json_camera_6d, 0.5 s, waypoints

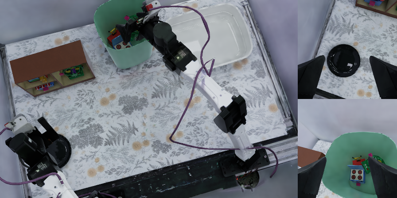R -70 -280 1148, -67 -69 28, 73 -53 43, 91. L -409 133 1178, -43 -44 79, 82 -56 13, 92. Camera 1387, 0 -23 -97
{"right": {"position": [-0.070, -0.280, 1.148], "rotation": [0.145, -0.493, -0.858, 0.730, -0.532, 0.429], "gripper": 0.091}, "left": {"position": [-0.409, 0.133, 1.178], "rotation": [-0.386, -0.700, -0.601, 0.818, -0.560, 0.128], "gripper": 0.092}}

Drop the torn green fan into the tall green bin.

{"right": {"position": [0.003, -0.247, 1.123], "rotation": [0.070, -0.520, -0.851, 0.762, -0.523, 0.382], "gripper": 0.092}, "left": {"position": [-0.409, 0.133, 1.178], "rotation": [-0.386, -0.700, -0.600, 0.817, -0.561, 0.129], "gripper": 0.092}}
